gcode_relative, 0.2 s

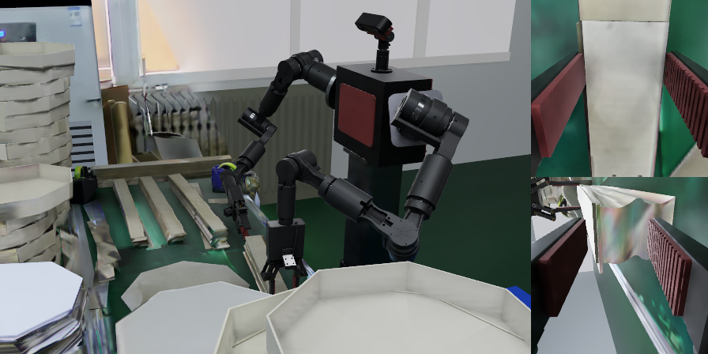R 372 -62 55, 10 97 -22, -3 -22 -98, 40. L 417 387 72, 2 0 -100, 100 -10 2, 53. Camera 938 1678 920, -32 -88 -34, -94 34 0

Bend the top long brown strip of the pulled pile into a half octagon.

T1 G91 G1 X0.0 Y0.0 Z0.0 A0.0 B0.0 C0.0 S41.9
T2 G91 G1 X-0.2 Y0.4 Z3.3 A0.0 B0.0 C0.0 S43.6
